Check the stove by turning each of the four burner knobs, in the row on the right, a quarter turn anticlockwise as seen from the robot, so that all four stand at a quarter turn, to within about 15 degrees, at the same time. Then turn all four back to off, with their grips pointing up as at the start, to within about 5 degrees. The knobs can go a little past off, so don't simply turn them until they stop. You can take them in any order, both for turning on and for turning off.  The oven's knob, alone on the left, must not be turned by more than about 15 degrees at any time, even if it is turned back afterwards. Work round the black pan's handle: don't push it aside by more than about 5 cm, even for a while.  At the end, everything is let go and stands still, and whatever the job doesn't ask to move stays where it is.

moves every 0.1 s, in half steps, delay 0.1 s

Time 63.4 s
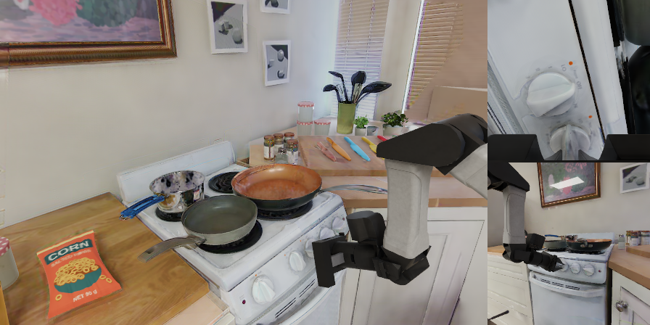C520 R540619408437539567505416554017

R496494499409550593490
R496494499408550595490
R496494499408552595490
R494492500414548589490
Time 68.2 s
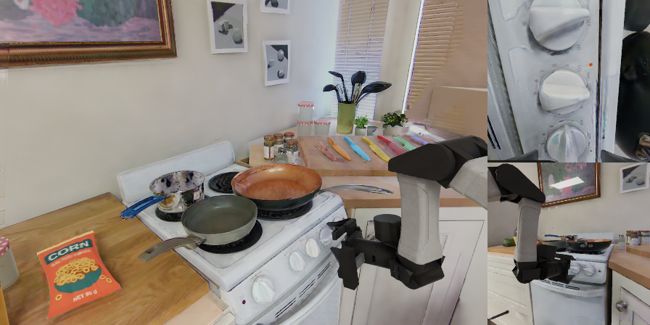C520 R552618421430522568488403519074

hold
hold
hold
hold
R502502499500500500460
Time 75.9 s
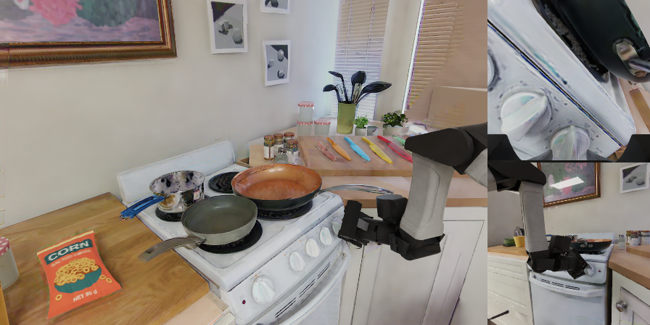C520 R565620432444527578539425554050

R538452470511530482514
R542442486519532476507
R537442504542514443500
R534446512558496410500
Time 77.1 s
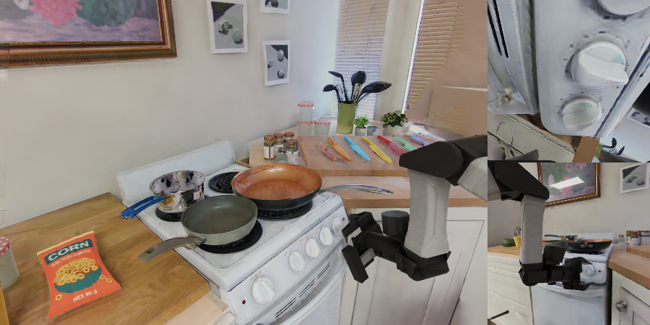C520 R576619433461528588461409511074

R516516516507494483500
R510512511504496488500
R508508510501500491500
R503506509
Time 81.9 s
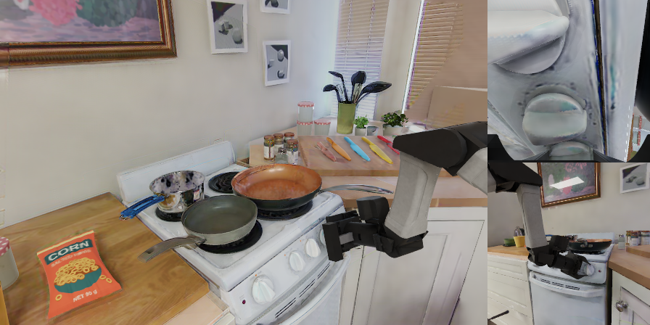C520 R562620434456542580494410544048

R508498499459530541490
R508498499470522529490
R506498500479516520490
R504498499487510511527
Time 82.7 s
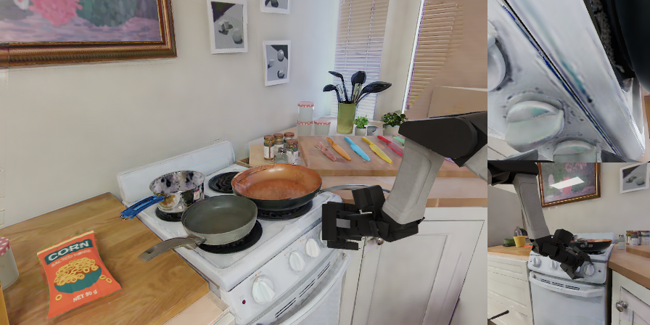C520 R562621433458549577514420559075

R499490504
R501492504
R513482489508496493500
R525468474514492485500
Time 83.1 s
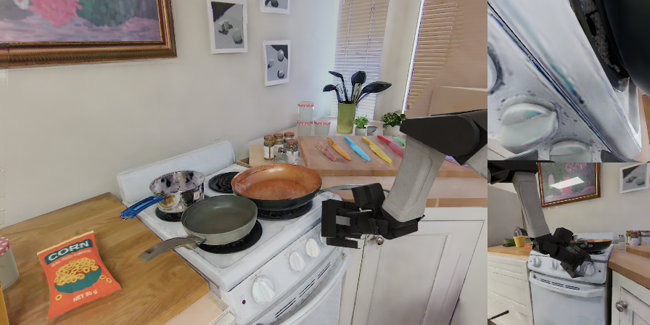C520 R562619433458548577516420558075

R536464462523488475500
R542456469536482469500
R532454470533486485500
R522450465523492500500
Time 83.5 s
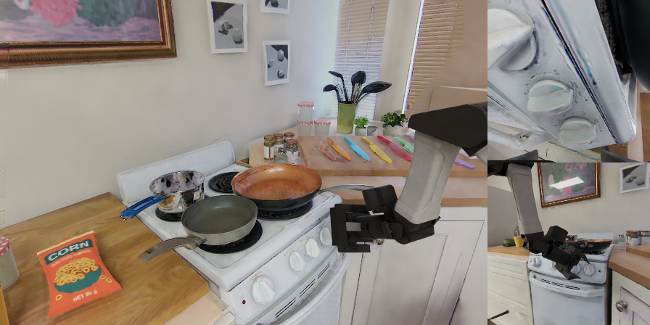C520 R568618425460550577506418557075

R491442456518496515500
R465434455516496522500
R459442466516496522500
R450454466513496521500
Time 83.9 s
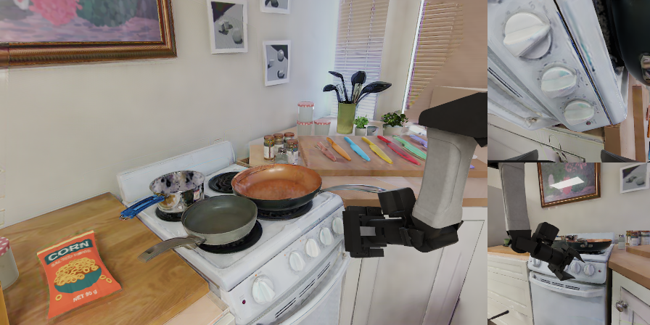C520 R571613417459547578508417555075

R453466468510496518500
R460472469507498514500
R470474481508500512500
R475478489510502509500
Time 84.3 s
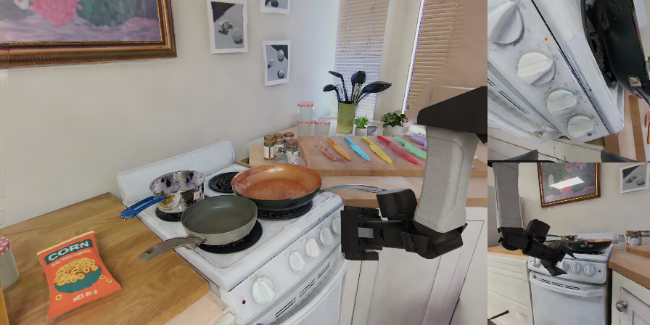C520 R564611410454544577513418555075

R478482491510502509500
R479488488509502508500
R479490488509500508500
R480490490508500506500
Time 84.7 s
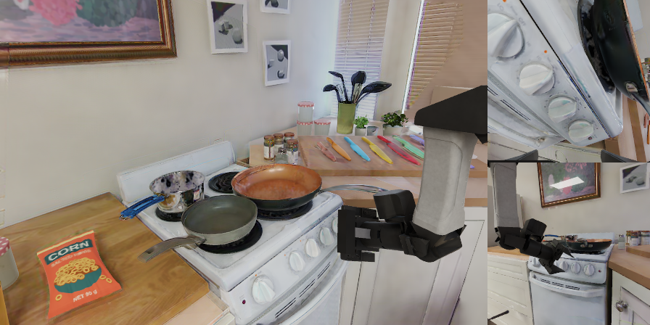C520 R562610409454543578516418554075

R482492489506500506500
R481496488506500506500
R485496488506500504500
R489494493508500504500
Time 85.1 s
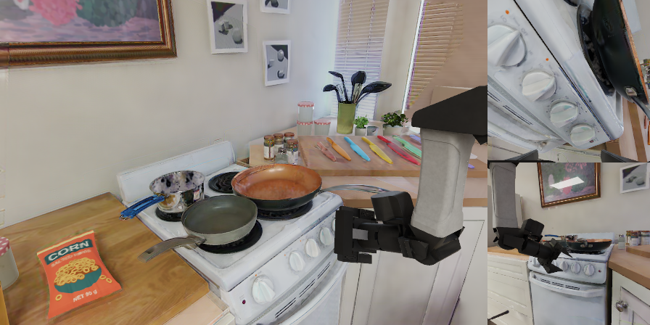C520 R559609407454542578518418554075

R492496496507498502500
R495494498507498502500
R495496498507498502500
R495496498507498502500
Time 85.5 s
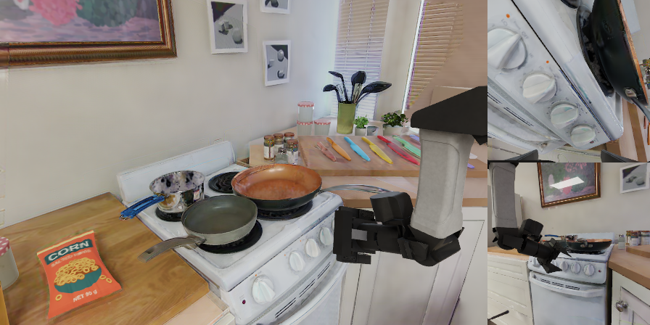C520 R559609407454541579518418554075

R493498498505498502500
R495502498
R497508497
R501512496
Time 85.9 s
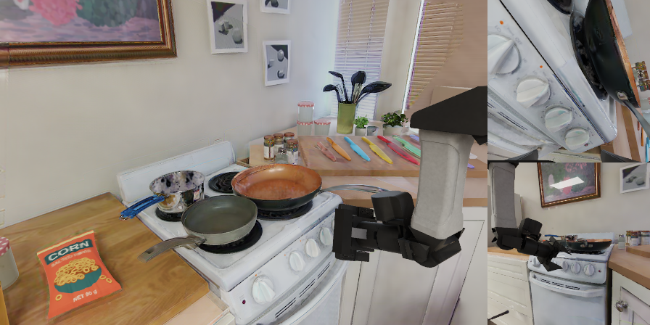C520 R558607408453537580519416551075

R502516493
R502518493
R502516493
R501508497
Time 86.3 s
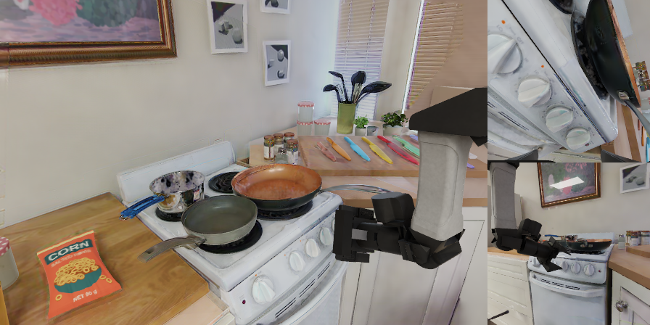C520 R558608407453538580519416551075

hold
hold
hold
hold
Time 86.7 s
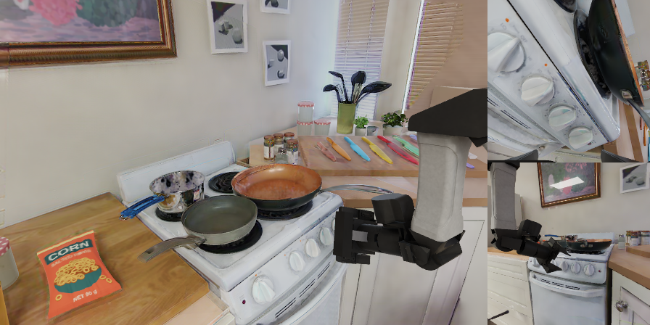C520 R558609407453538579519417552075

hold
hold
hold
hold
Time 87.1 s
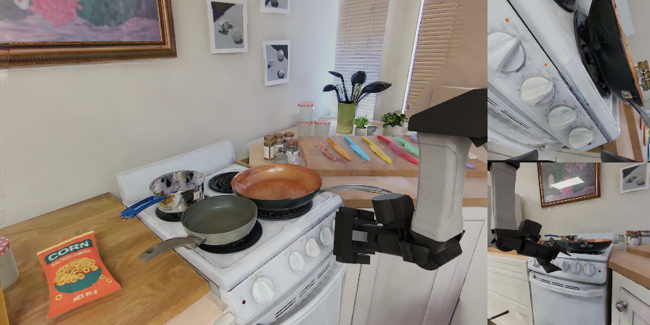C520 R558609407453538579519417552075

hold
hold
hold
hold
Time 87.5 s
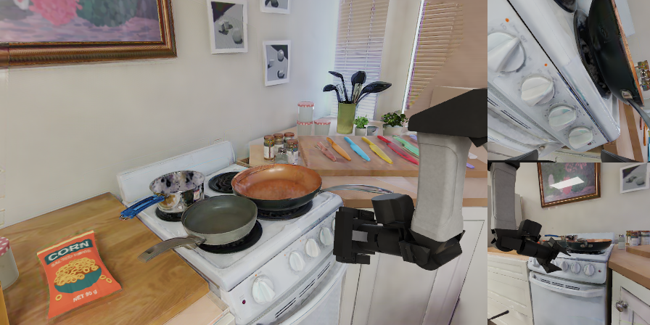C520 R558609407453538579519417552075

done
